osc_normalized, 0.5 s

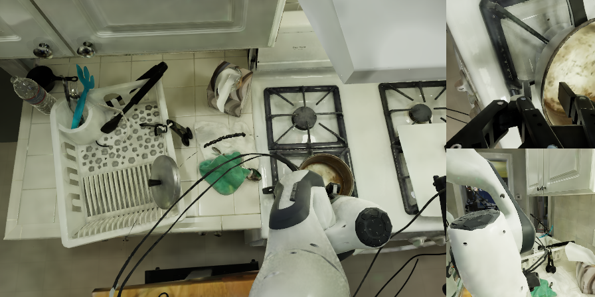R 321 -381 89, 20 -6 -98, 93 -30 21, 37. Camera 254 -98 975, 28 -2 -96, -8 -100 0

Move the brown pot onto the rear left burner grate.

[0.018, -0.007, -0.100, -0.004, -0.003, 0.000, 0.18]
